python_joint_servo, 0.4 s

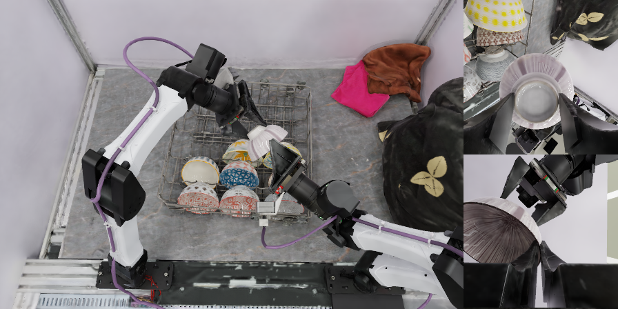R joints 49 65 18 57 -4 -104, 253 -49 289, 59 78 19, -30 0 95, 4. L joints -29 108 108 -58 38 -50, 319 -7 267, 7 -75 -66, 14 -65 75, 52. Camera -143 26 978, 48 2 -88, 2 -100 -2
right.servo_j([0.849, 1.127, 0.319, 0.998, -0.061, -1.810])
right.gripper.move(0.004)
left.servo_j([-0.498, 1.889, 1.885, -1.013, 0.670, -0.871])
left.gripper.move(0.052)

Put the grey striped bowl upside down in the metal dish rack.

right.servo_j([0.838, 1.123, 0.318, 1.003, -0.079, -1.815])
right.gripper.move(0.000)
left.servo_j([-0.499, 1.890, 1.900, -1.037, 0.679, -0.853])
left.gripper.move(0.012)
